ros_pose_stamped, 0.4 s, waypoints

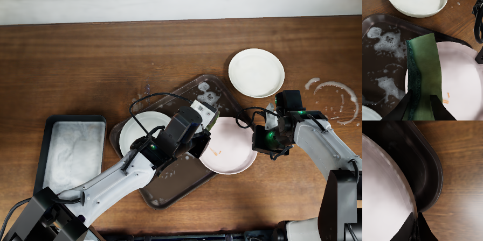R 266 -211 37, 6 26 -96, -17 -95 -26, 4. L 297 -48 122, 48 -52 -70, -64 -76 12, 17. Camera 32 21 894, 35 -1 -93, -3 -100 0
right_pose: {position: {x: 0.2660, y: -0.2106, z: 0.0371}, orientation: {x: -0.987, y: 0.087, z: -0.018, w: 0.132}}
right_gripper: {position: 0.0036}
left_pose: {position: {x: 0.2971, y: -0.0477, z: 0.1219}, orientation: {x: 0.874, y: -0.296, z: 0.339, w: 0.182}}
left_gripper: {position: 0.0172}

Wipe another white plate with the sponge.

right_pose: {position: {x: 0.2658, y: -0.2103, z: 0.0370}, orientation: {x: -0.988, y: 0.090, z: -0.016, w: 0.126}}
right_gripper: {position: 0.0000}
left_pose: {position: {x: 0.2841, y: -0.0793, z: 0.0939}, orientation: {x: 0.881, y: -0.291, z: 0.333, w: 0.167}}
left_gripper: {position: 0.0000}
